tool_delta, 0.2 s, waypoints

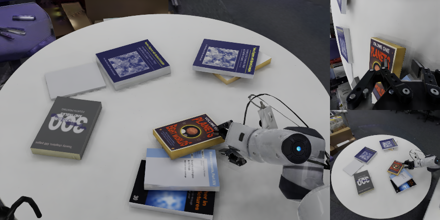R 168 887 762, -39 66 64, 35 75 -57, 55. Camera 922, 0 70 71, 100 0 0

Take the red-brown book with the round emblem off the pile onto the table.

R501498508500500500499
